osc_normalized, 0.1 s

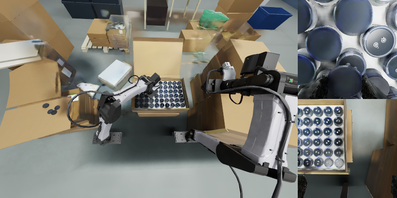R 273 -353 334, 43 3 -90, -1 -100 -4, 94. L 340 -24 78, 9 -13 -99, -71 -71 3, 39. Camera 57 -1 752, 34 -1 -94, -2 -100 1

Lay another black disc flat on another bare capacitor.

[0.000, 0.000, 0.000, 0.000, 0.000, 0.000, -1.00, 0.001, 0.001, -0.009, -0.002, 0.003, -0.001, 0.25]
